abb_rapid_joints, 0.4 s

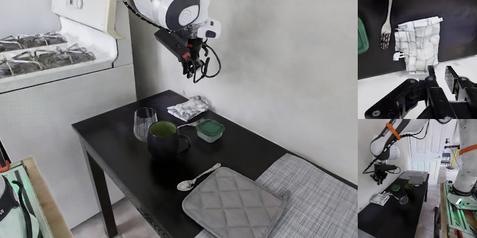R joints -21 22 32 -116 4 149 8, 650 153 199, 21 28 -94, 3 96 29, 22. Camera 103 -429 507, 56 64 -54, 76 -65 2
MoveAbsJ [-20.6,21.6,32.3,-115.5,4.2,149.1,8.3], vmax, fine, tool0;
g_MoveTo 22.3;

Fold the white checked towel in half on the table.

MoveAbsJ [-20.5,22.0,32.3,-115.3,4.2,149.8,8.2], vmax, fine, tool0;
g_MoveTo 22.1;
